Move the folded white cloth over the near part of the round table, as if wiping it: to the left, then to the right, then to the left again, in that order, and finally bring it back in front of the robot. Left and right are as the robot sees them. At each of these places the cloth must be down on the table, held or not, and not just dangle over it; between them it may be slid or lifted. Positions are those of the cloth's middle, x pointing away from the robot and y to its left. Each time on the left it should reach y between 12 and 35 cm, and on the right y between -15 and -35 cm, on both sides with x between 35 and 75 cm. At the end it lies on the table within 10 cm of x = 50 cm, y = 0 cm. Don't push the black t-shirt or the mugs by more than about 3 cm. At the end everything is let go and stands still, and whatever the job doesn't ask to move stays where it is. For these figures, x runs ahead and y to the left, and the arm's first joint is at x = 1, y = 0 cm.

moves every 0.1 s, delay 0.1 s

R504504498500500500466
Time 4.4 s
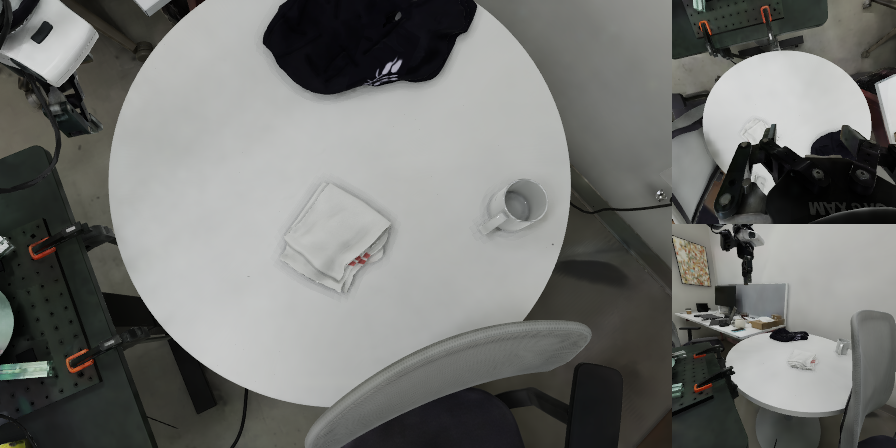C579 R428665322502600497479504598084e338568249

R509509497500499500466
R519519493500499500468
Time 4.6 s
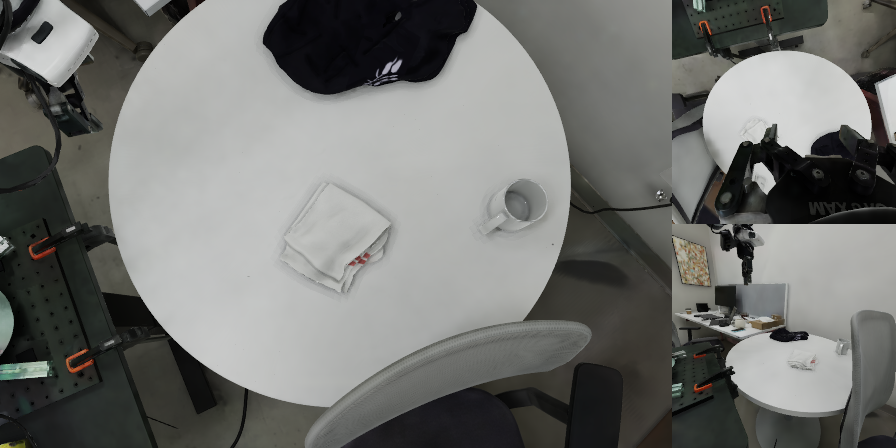C579 R428665322502600497479504598077e338568249

R529528489500498500477
R543541483500496500486
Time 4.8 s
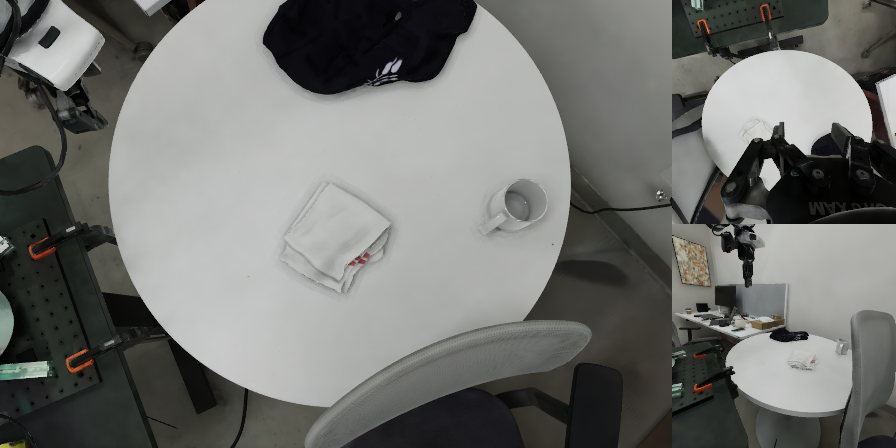C579 R430667322501600497479503598060e340567250

R553550479500495500495
R559557478500495501500
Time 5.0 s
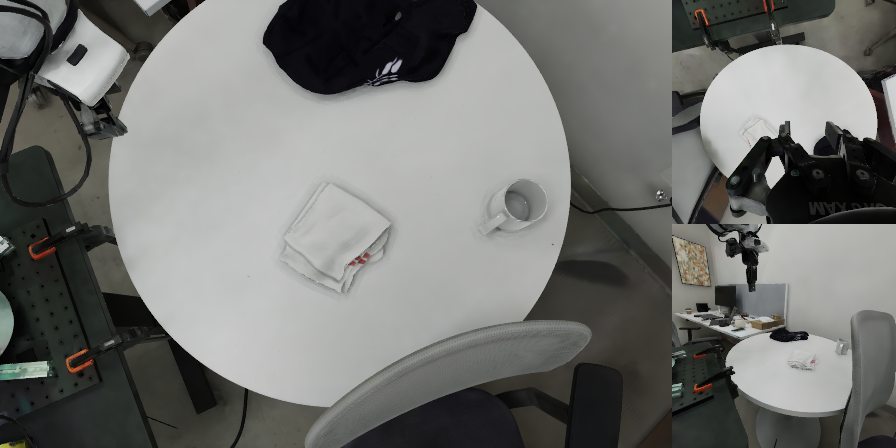C579 R435673319502600497478503597049e344567252

R561560478500495501500
R561560479500494501500
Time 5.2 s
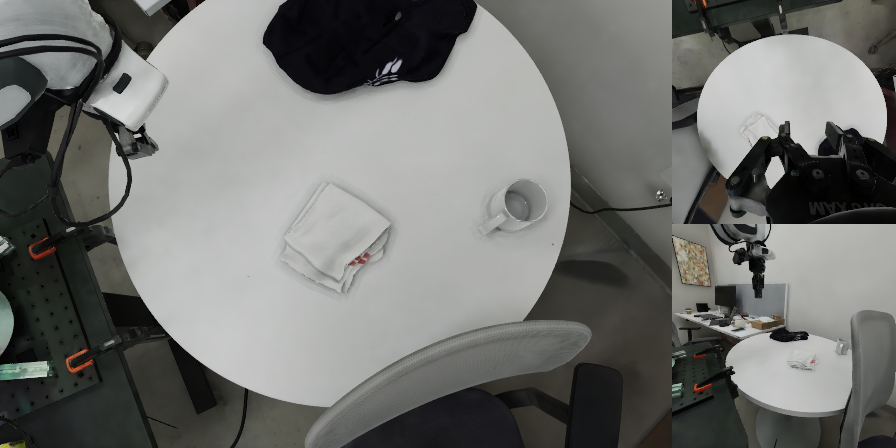C579 R443681315502600498476503597050e352566255

R562559481500494501500
R564557482500494501500
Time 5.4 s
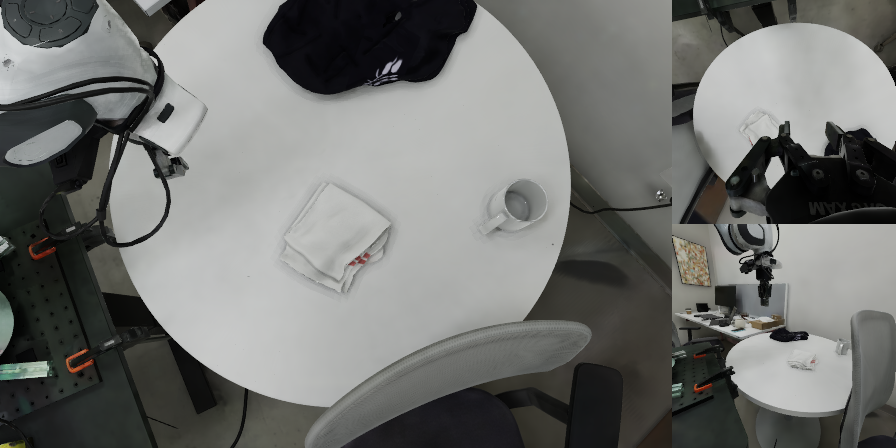C579 R450690312501600498475502597050e361566258

R565557483501494501500
R566558483501494501500
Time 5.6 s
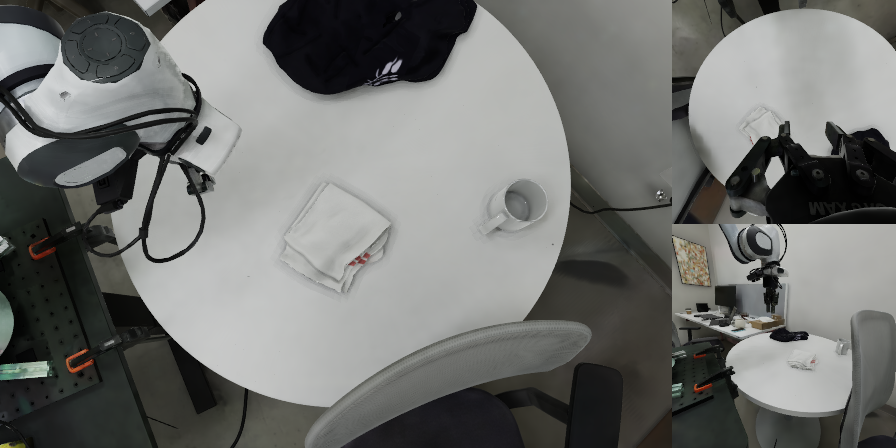C579 R458698308501600498473502596050e371568261

R567559482500494500500
R567560482500494500500
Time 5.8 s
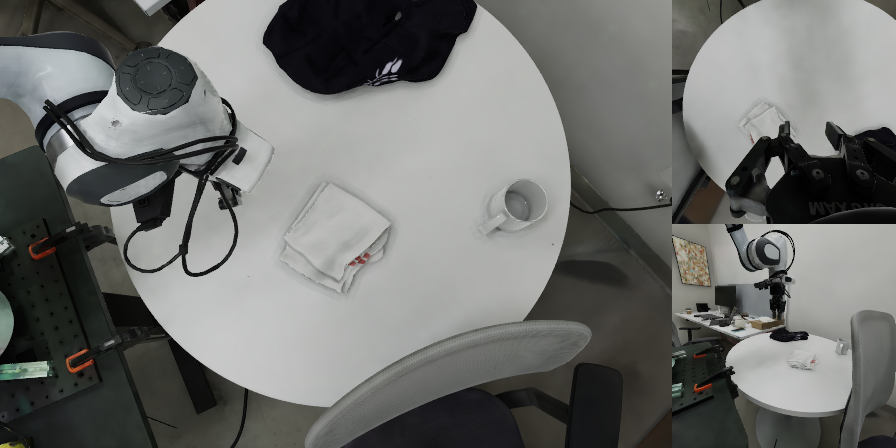C579 R466706305500600499471501596050e381571263

R567560482500493500500
R567561482501493500500
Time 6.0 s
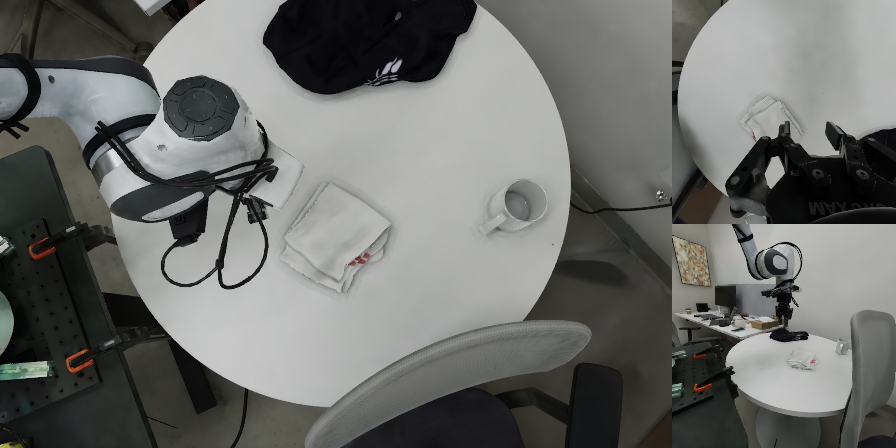C579 R474715302500600499469501595050e391576264

R568561482501493500500
R564557483500494500500
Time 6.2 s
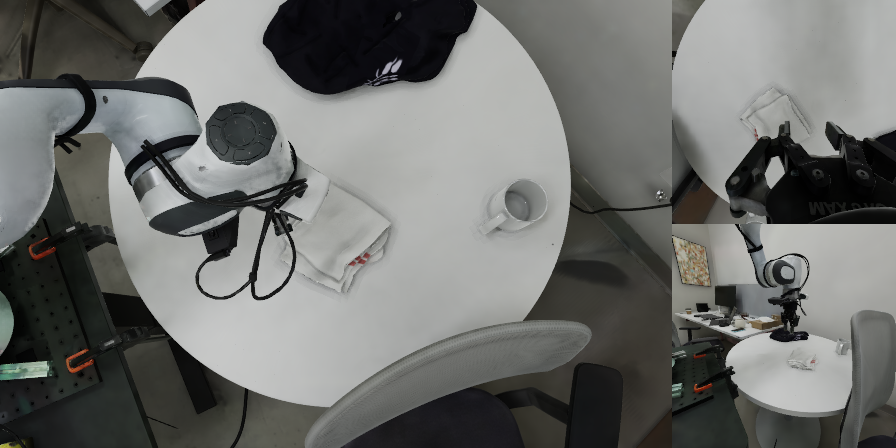C579 R482723299500600499466501594050e401581265

R561553484500495500500
R553545488500495499500
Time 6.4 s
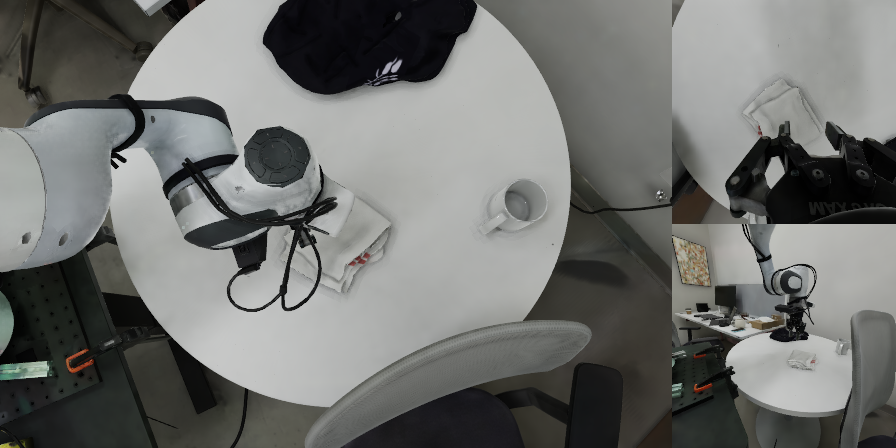C579 R490731296499600500465500594050e409588265

R547537490500495499500
R537528493500496499500
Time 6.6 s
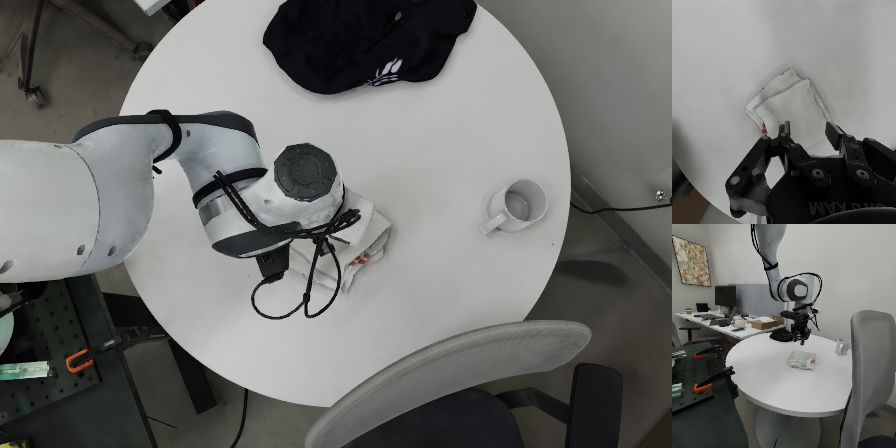C579 R496738294499600500463500593050e415594265

R530520495500496499500
R521511497500497499500
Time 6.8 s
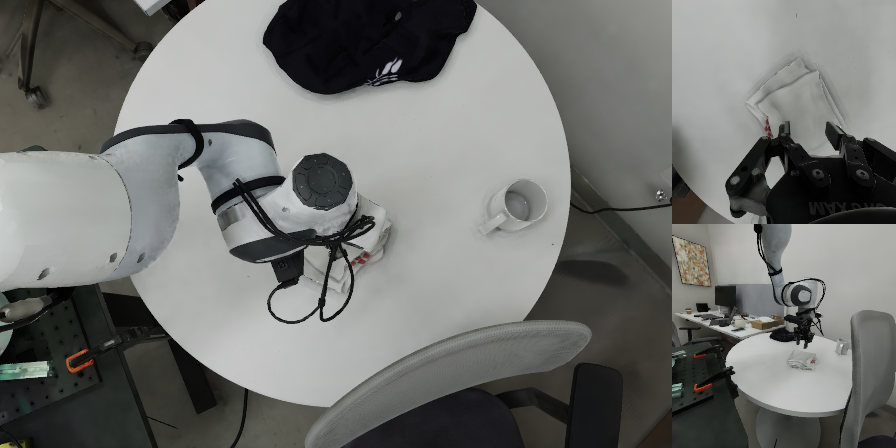C579 R500742293499600500462500593050e419598265

R515505498
R511501498
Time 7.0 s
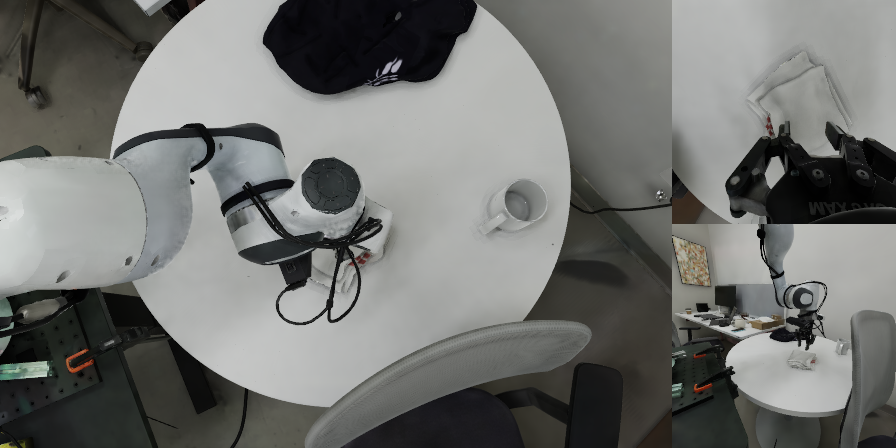C579 R502744293499600500462500592050e420601265

R508500498
R507500497
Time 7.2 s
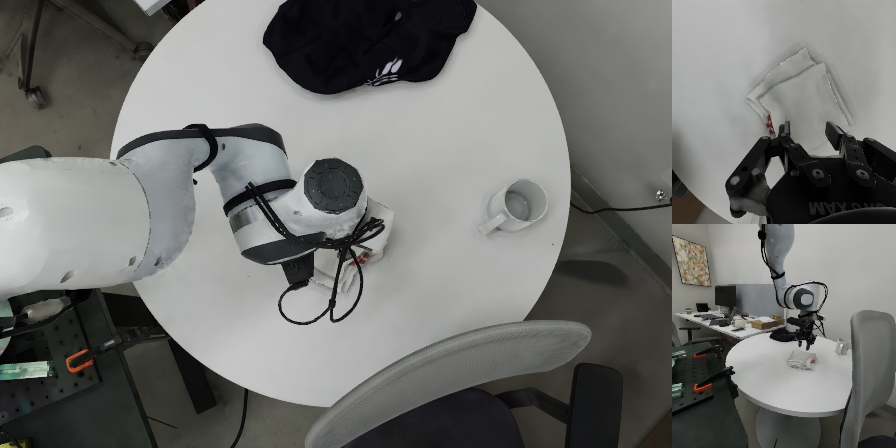C579 R503744293499600500462500592050e421601265

R506500497
R505500497
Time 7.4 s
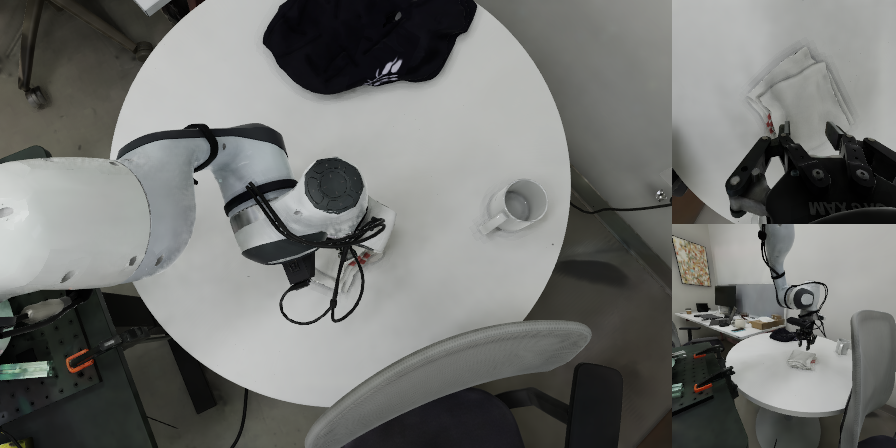C579 R504744293500600500461500592050e421601265

R503501498
hold
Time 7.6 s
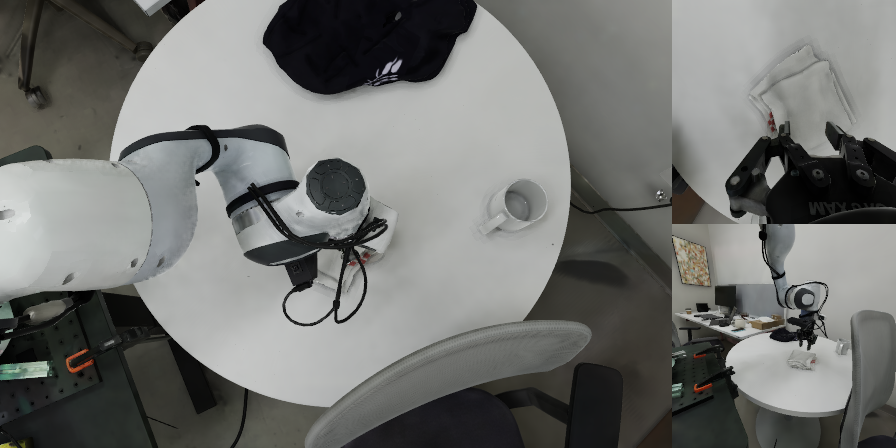C579 R505744292500600500460500592050e421602265

hold
hold
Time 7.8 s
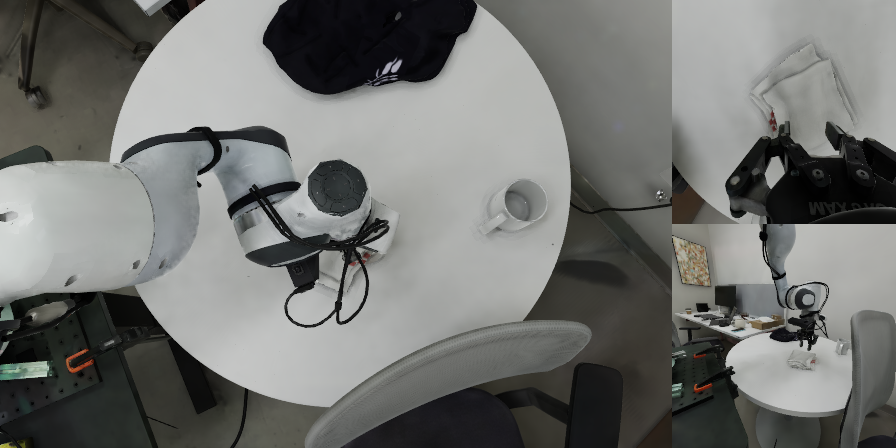C579 R505744292500600500460500592050e421602265

hold
R499499501
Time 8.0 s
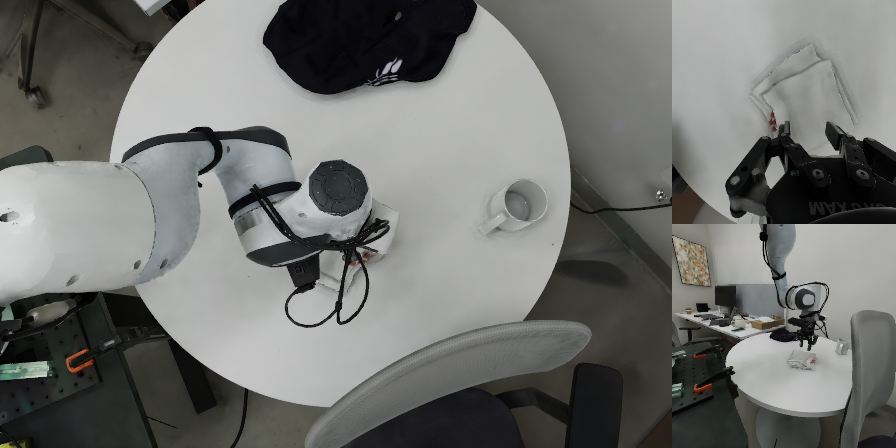C579 R505744292500600500460500592050e421602265

hold
hold
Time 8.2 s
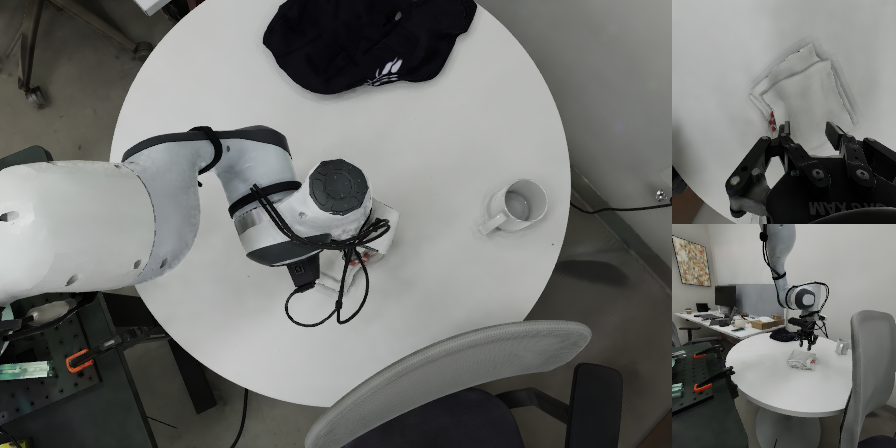C579 R505744292500600500460500592050e421602265

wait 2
R499504500
R499508501
R499520502
R500530502
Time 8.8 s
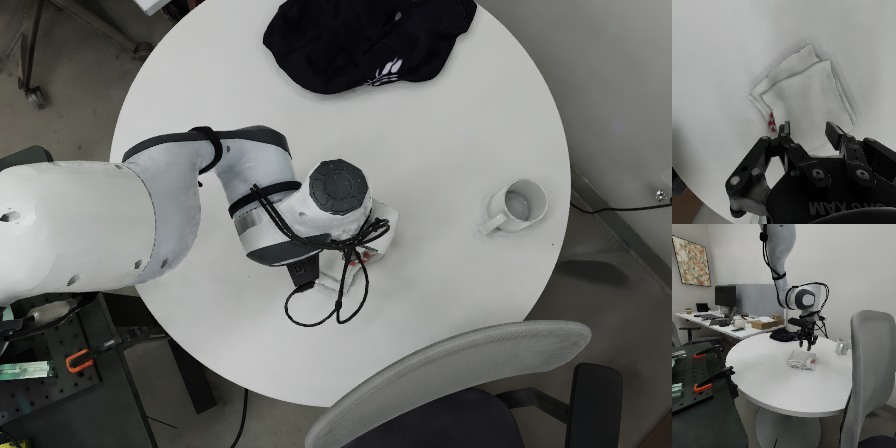C579 R504745292499600500460500592050e422603265

R502535503
R504536503
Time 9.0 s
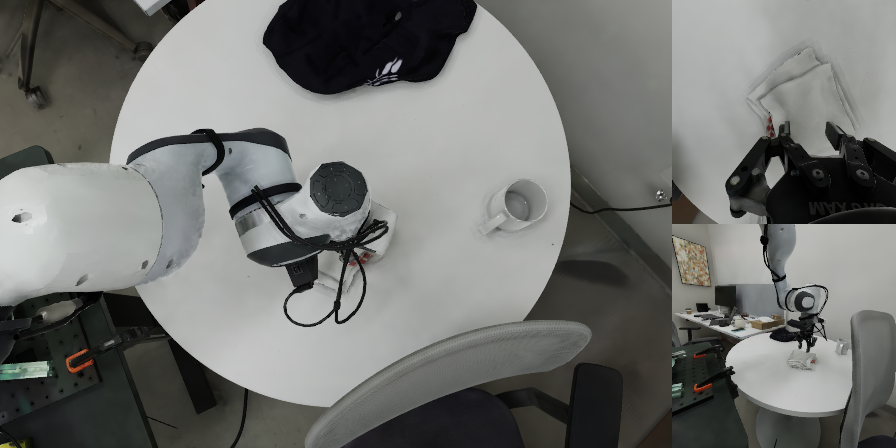C579 R503749292498600499460500592050e423605265

R506532503
R507527502
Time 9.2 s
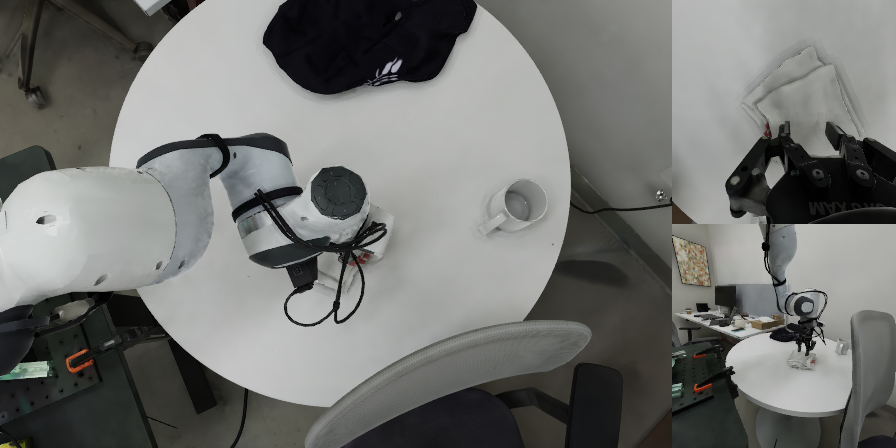C579 R503754292497600500460499592050e425608266

R507519502
R507514501500501497500
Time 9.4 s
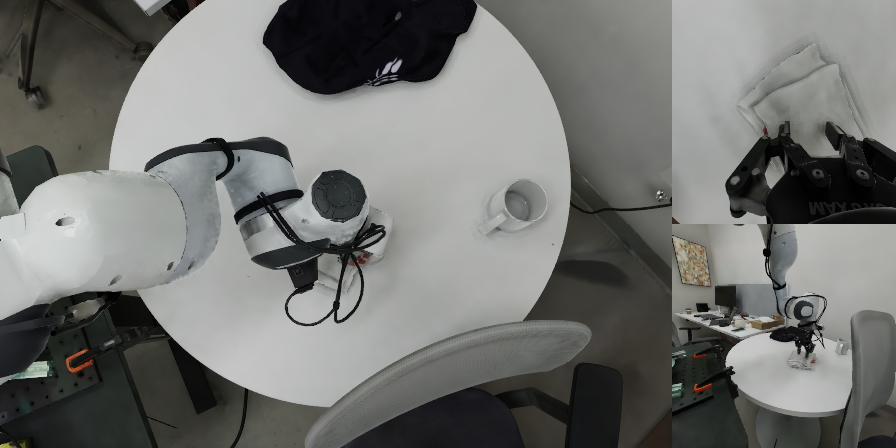C579 R503757292497600500460499591050e426610266

R502509505500501497500
R497507510500501497500
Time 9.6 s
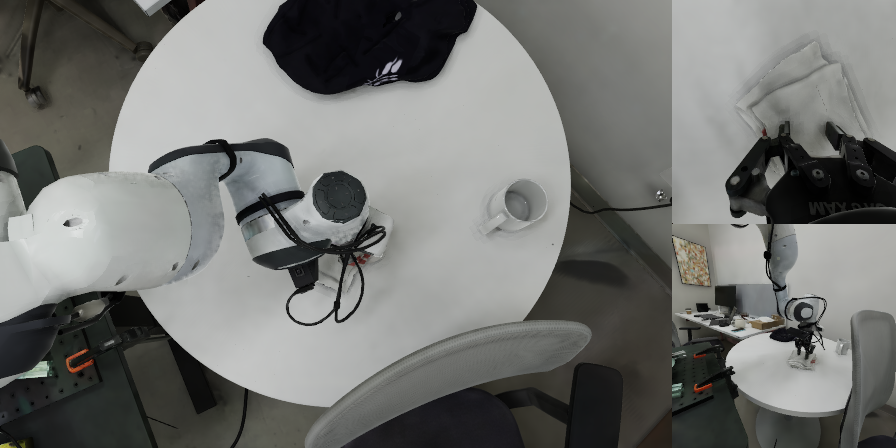C579 R503758293497600500460499591050e427611266

R485507520500501497500
R473507530
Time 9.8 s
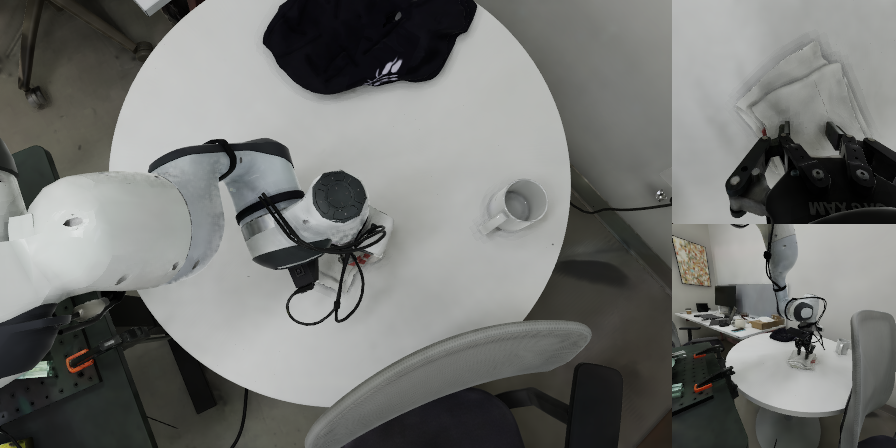C579 R503759293497600500459499591050e427611266

R456507542
R442506550
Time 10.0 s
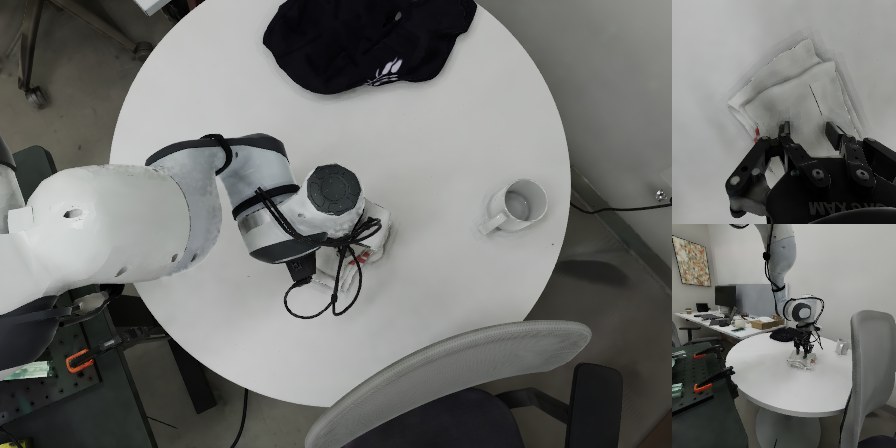C579 R501759297499600501459499591050e426611268

R432504554
R426502553
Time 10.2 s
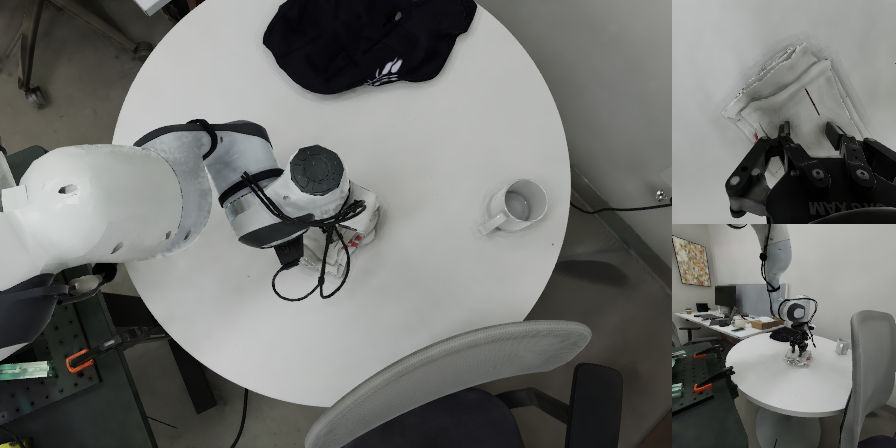C579 R495760305499600501459499591050e425610272

R426501550
R427500546498502499500
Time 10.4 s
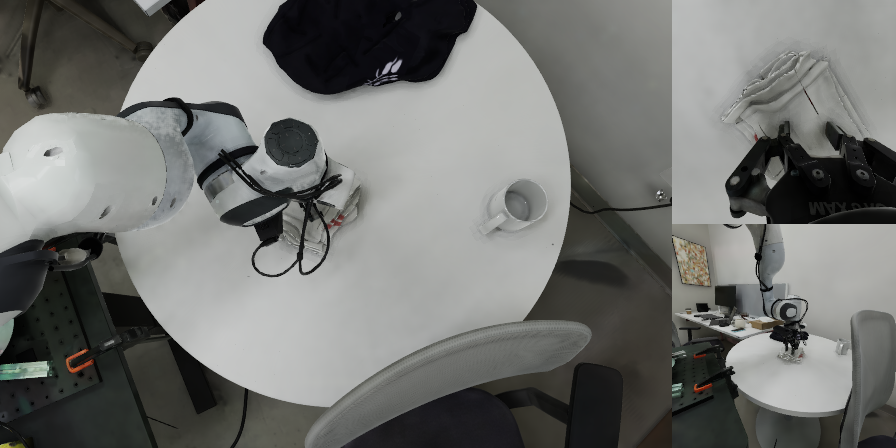C579 R487760314499600501458498591051e422608277

R428500544498503499500
R429500543499503499500
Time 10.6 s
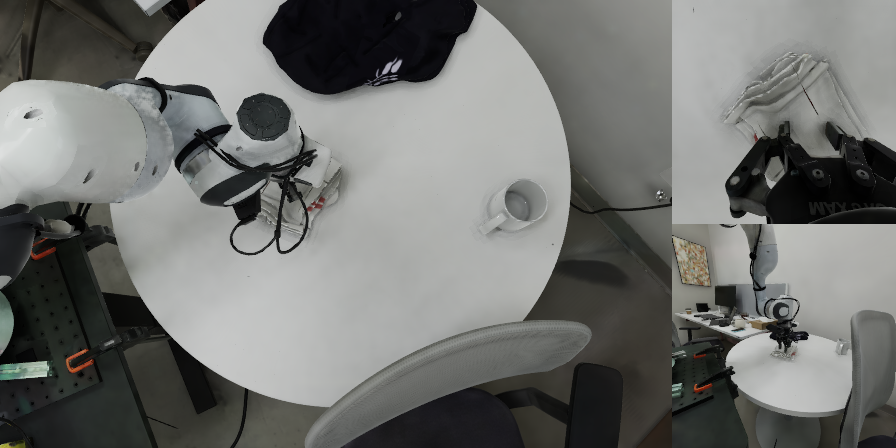C579 R477760323499600501458499591051e418607282

R430499543499503499500
R431499543499503499500
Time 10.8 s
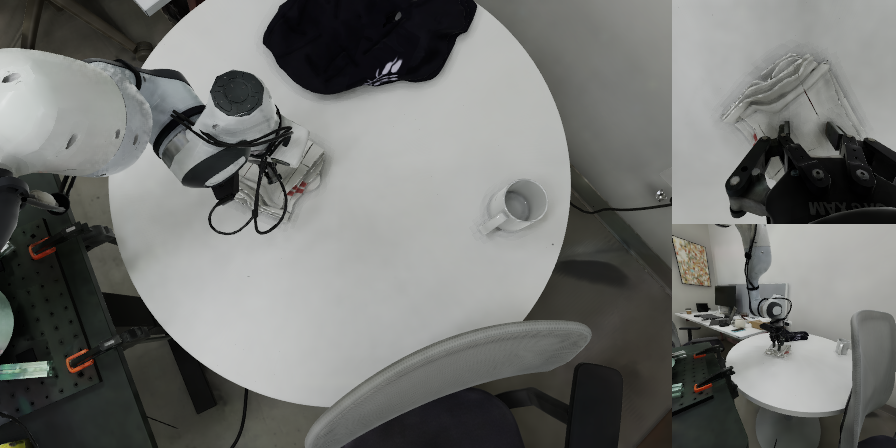C579 R468760331498600501458499591051e415605287

R438499538499503498500
R445499533499504498500
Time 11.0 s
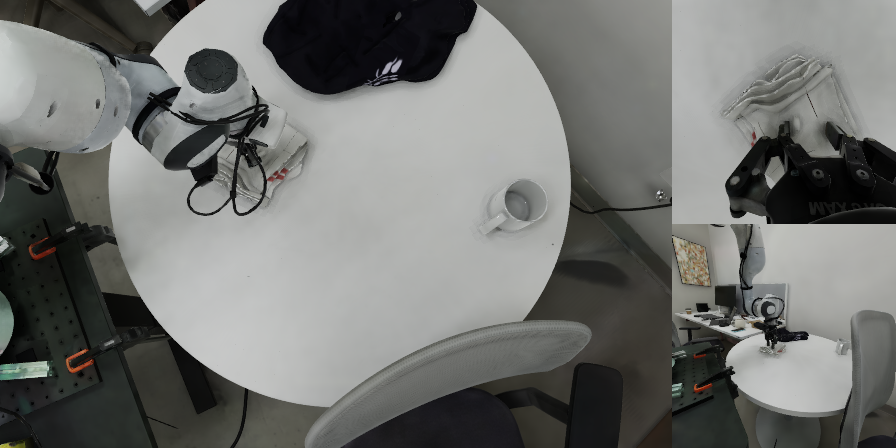C579 R459761338498600500457499590051e411604292

R458499523500504498500
R468498515500504498500
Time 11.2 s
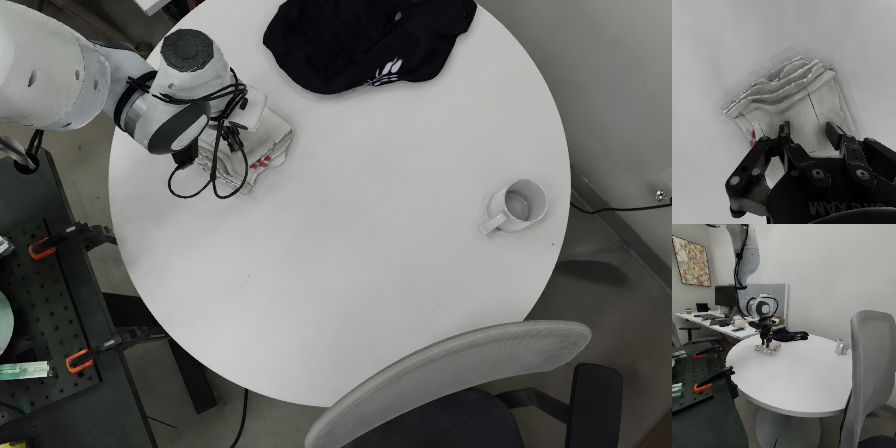C579 R452761344498600500457500590050e408604296

R483498498500504498500
R494498485501504499500
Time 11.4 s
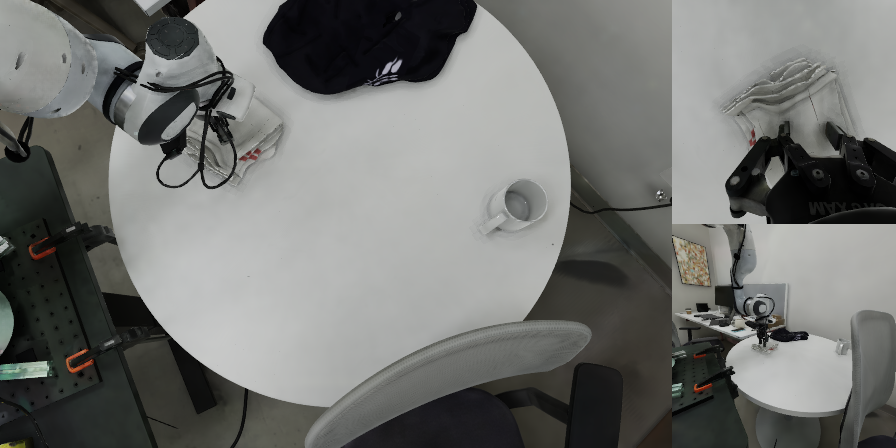C579 R448761348499600499457500590050e405603298

R504498467501504499500
R511498452500504499500
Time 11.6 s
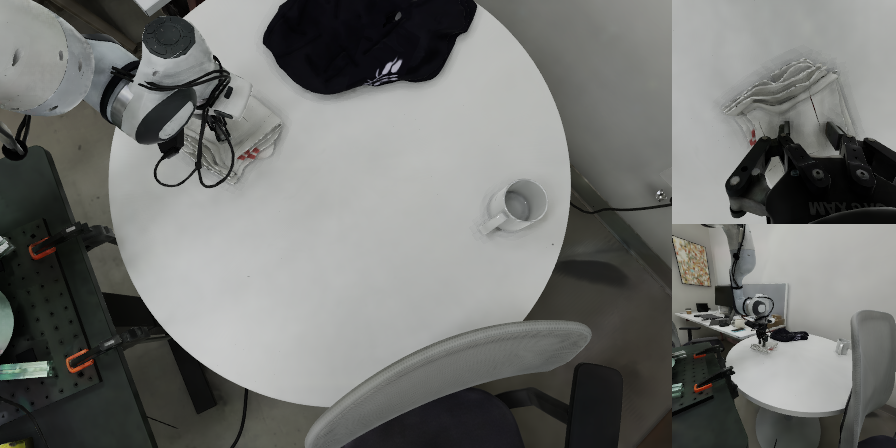C579 R448761347499600500457500590050e405603298

R520498431500503499500
R527498417
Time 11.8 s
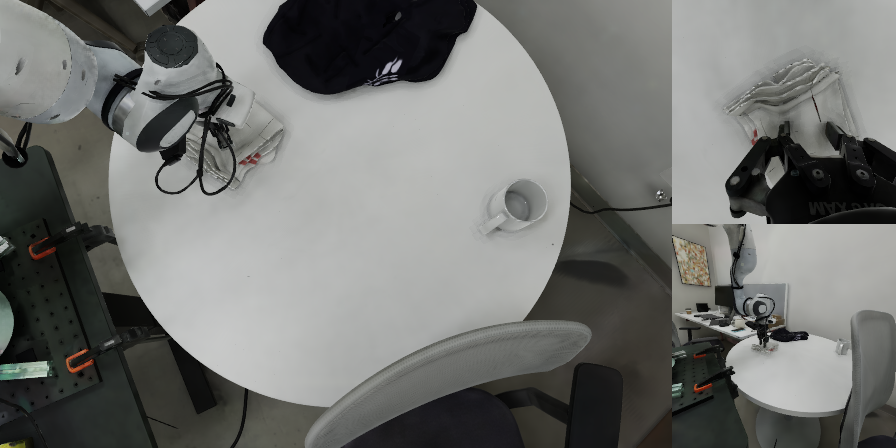C579 R450761343499600500458500591050e406603296

R530498408
R530498406
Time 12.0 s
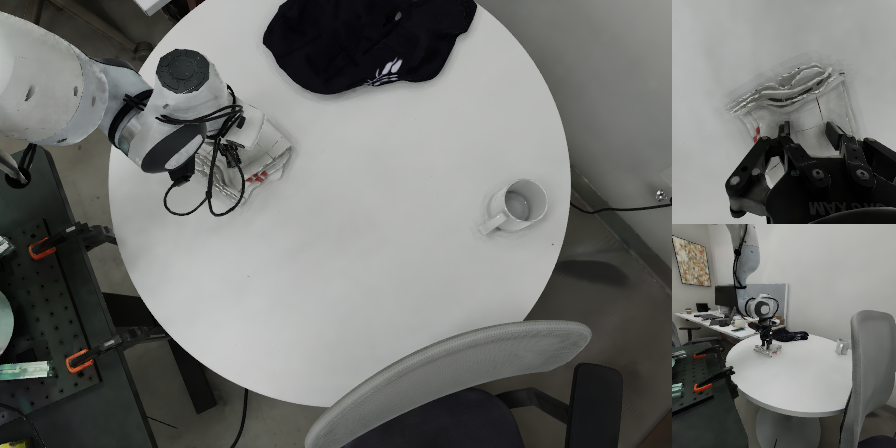C579 R455761333499600500459500591050e409602291

R529498407
R527499409
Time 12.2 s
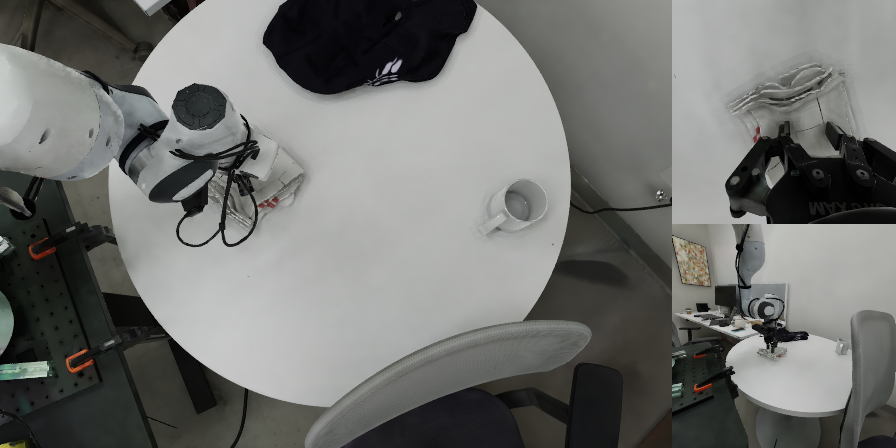C579 R460761320499600500460500592050e413601285

R526499412
R525499414
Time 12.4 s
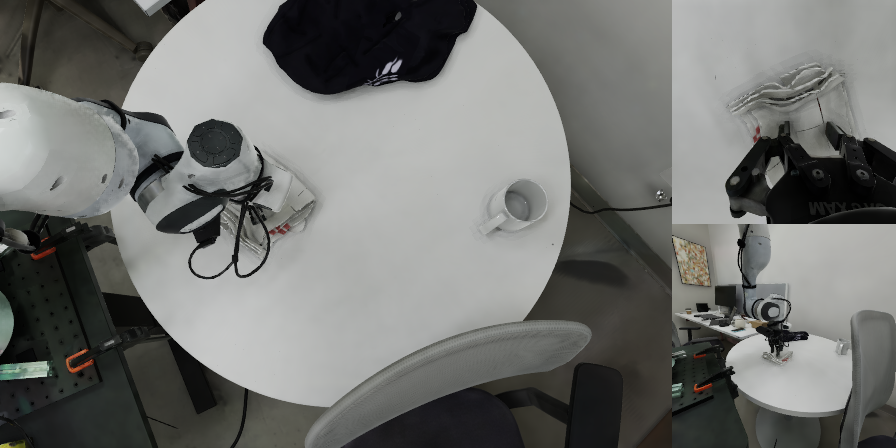C579 R466761307499600499460500592050e416600278

R525498416
R525498417
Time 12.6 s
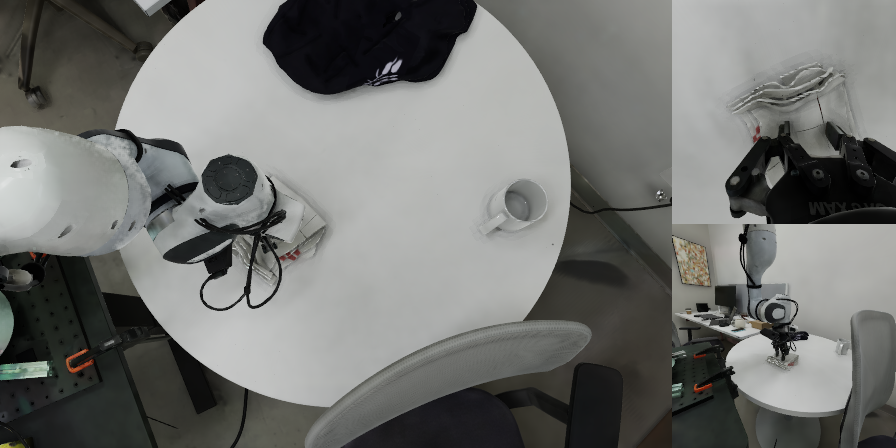C579 R471761295499600499460500592050e418600271

R526499418
R529499419
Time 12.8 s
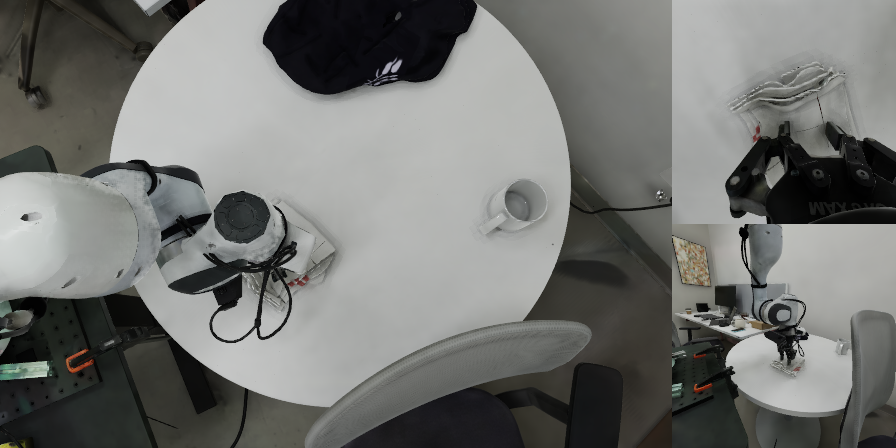C579 R475760283500600499460500592050e420600264

R527500427
R525501437
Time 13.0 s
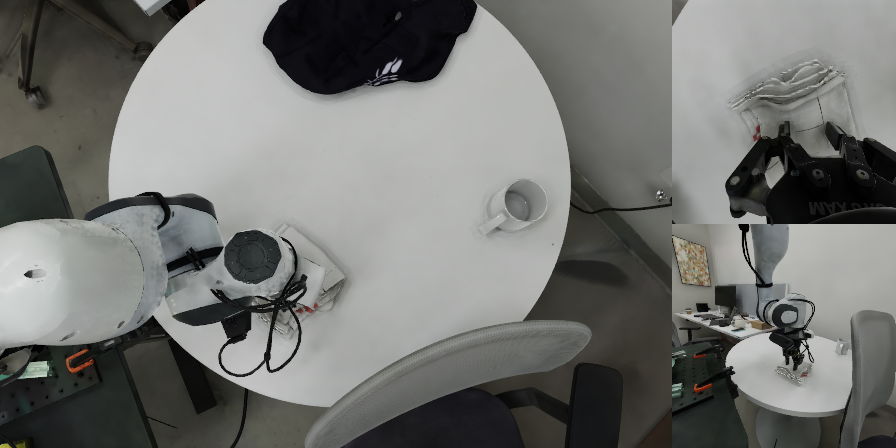C579 R479760270500600500460500592050e421600256

R519503455
R515504470
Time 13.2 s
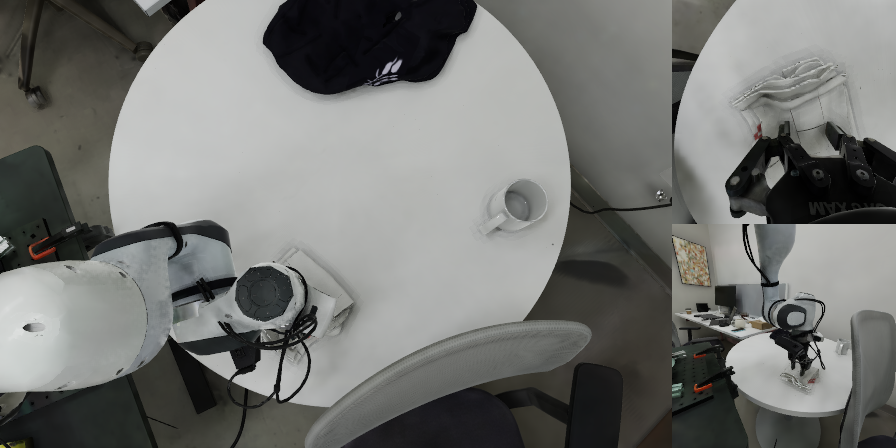C579 R483759260500600500460500592050e422601250

R509504485
R505504495
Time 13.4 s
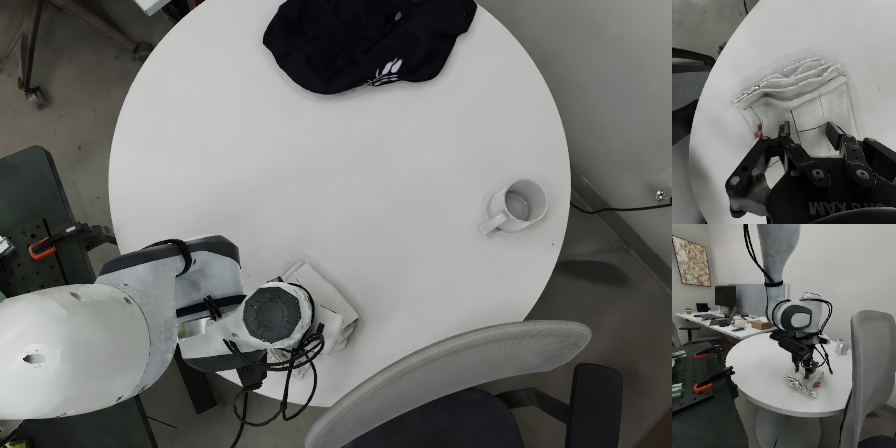C579 R485759255500600500460500592050e422601247

R502503499
R501503500
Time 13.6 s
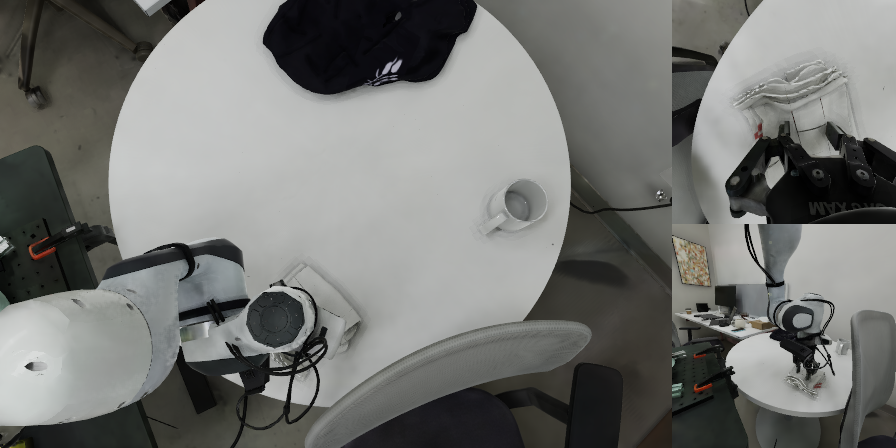C579 R486760254500600500460500592050e422602246

R500503499
R500502499
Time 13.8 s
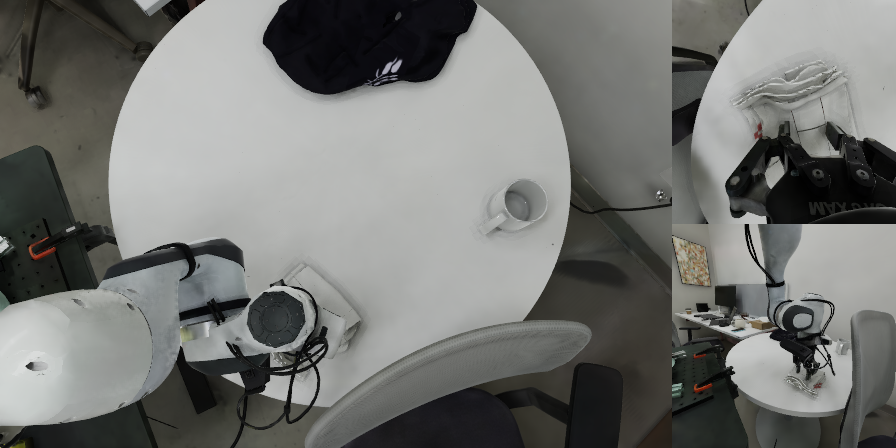C579 R486760254500600500460500592050e422602246

R500502499
R500502499
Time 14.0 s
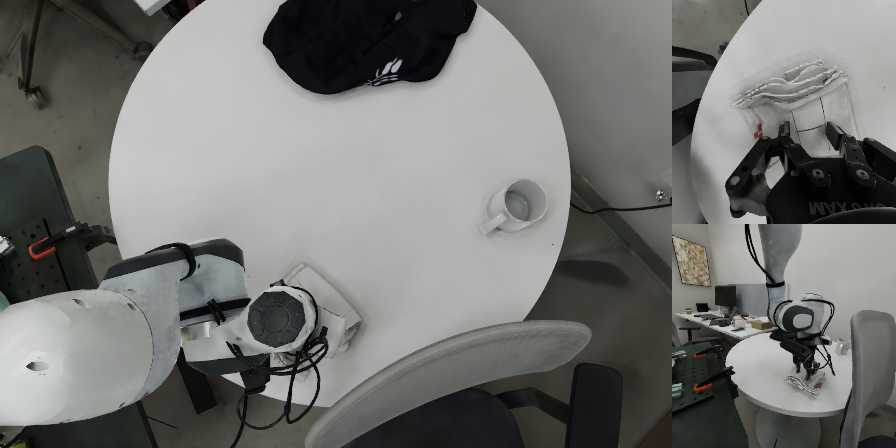C579 R486760254500600500460500592050e423602246

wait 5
R498501505
R495501511
R489501525
R483500538
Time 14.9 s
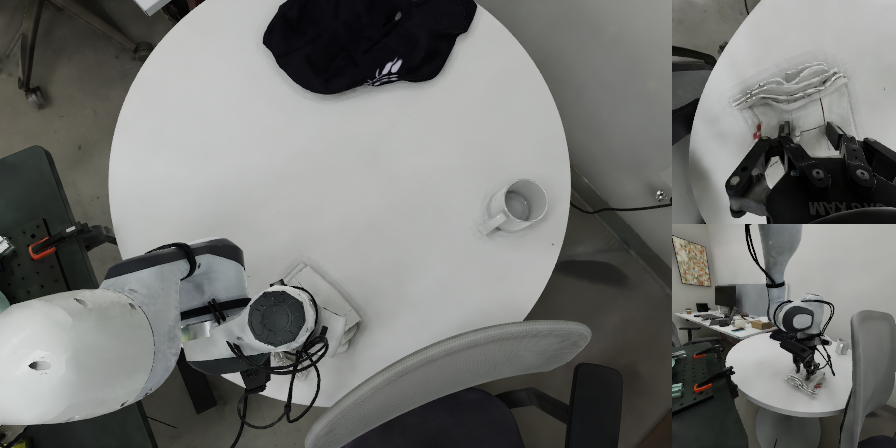C579 R486760255500600500459500591050e423602247

R474500556
R467499569
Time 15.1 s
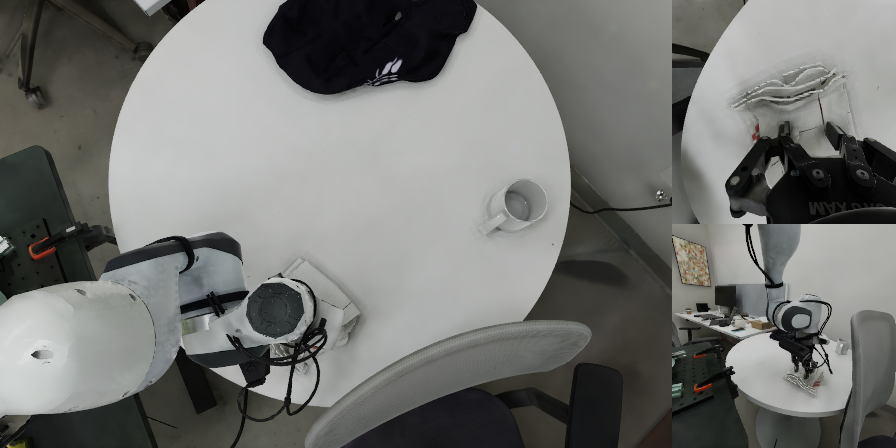C579 R485761259500600500458500591050e423602249

R460498576
R454498579500503501500
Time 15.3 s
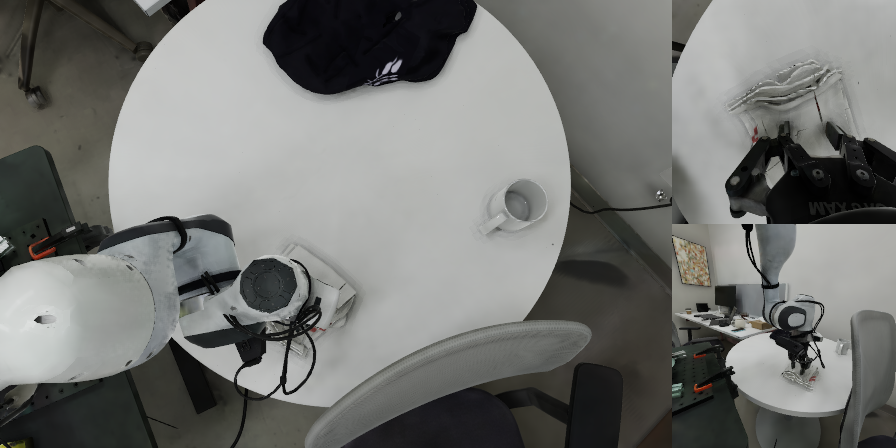C579 R483761268501600500458500591051e423602254

R452498578500503501500
R452498575500504501500
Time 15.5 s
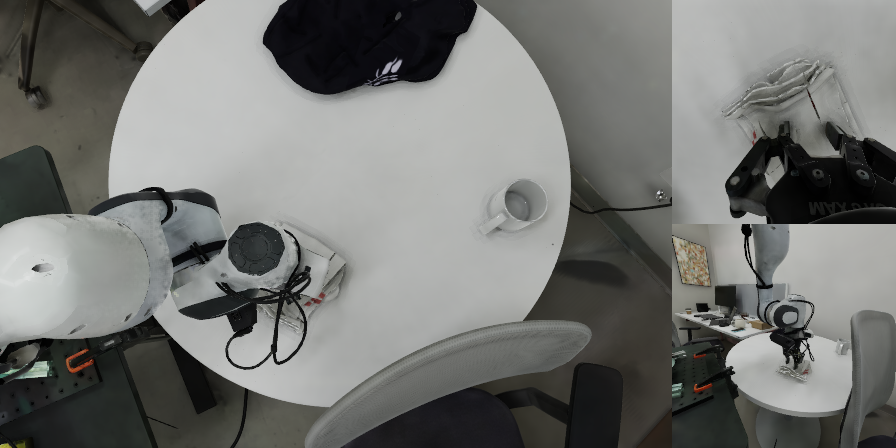C579 R479761279501600500457500590051e421601260

R452498573500504501500
R453498572500504501500
